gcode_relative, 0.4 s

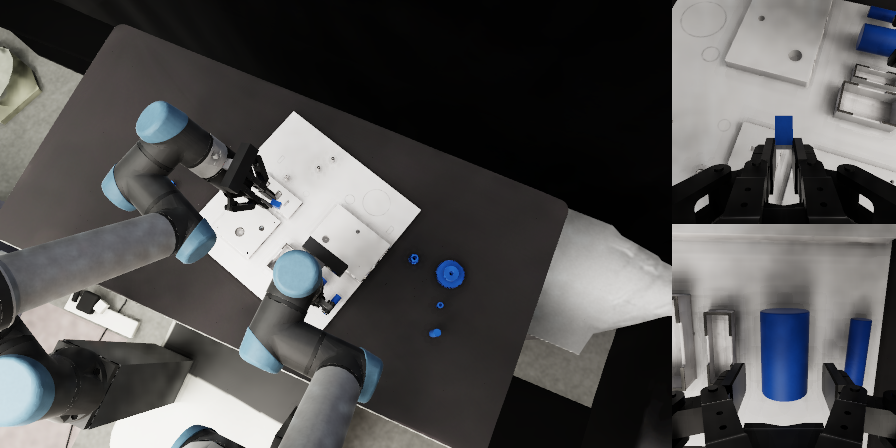R 360 -130 39, 0 0 -100, -27 -96 0, 52. L 500 22 104, 0 -58 -82, -100 1 0, 12. Camera 269 -231 1130, 22 9 -97, 39 -92 0

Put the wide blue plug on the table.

T1 G91 G1 X0.3 Y0.3 Z0.4
T2 G91 G1 X0.0 Y0.0 Z0.0 A0.0 B0.0 C0.0 S0.0
